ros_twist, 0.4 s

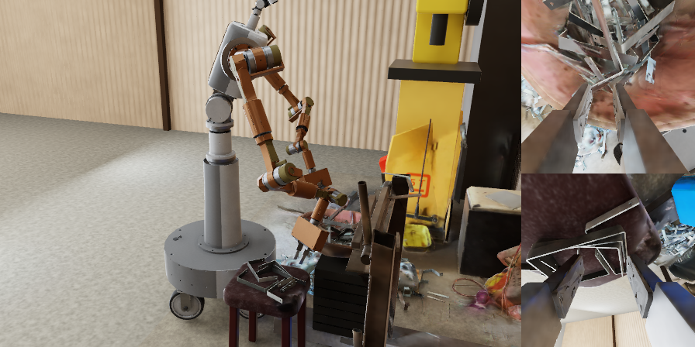R 341 -444 508, -39 -24 -89, 47 -88 3, 32. L 480 -57 574, 30 -34 -89, -76 -65 -1, 16. Base. Head 0 60. Camera 189 -2071 1456, 0 94 -34, 100 0 0

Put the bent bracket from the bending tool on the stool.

right_twist: {linear: {x: 0.075, y: 0.174, z: 0.124}, angular: {x: -0.01, y: -0.49, z: -0.41}}
right_gripper: {position: 0.040}
left_twist: {linear: {x: -0.017, y: 0.105, z: 0.131}, angular: {x: 0.00, y: 0.00, z: 0.00}}
left_gripper: {position: 0.060}
cmd_vel: {linear: {x: 0.000, y: 0.000}, angular: {z: 0.000}}
head: {pan: 0.00, tilt: 0.00}
